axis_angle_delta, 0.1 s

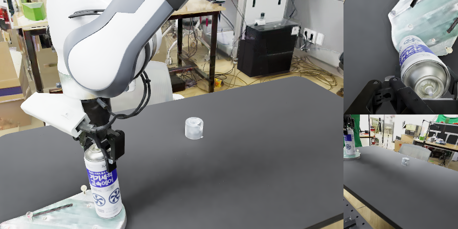R 382 388 178, -1 -2 -100, 82 57 -2, 61. Camera -148 406 605, 81 -27 -52, -32 -95 0

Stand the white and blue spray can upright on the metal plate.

position: 0.3 0.3 -1.2; rotation: 0.86 -0.51 -0.08 1.3; gripper: 2.0
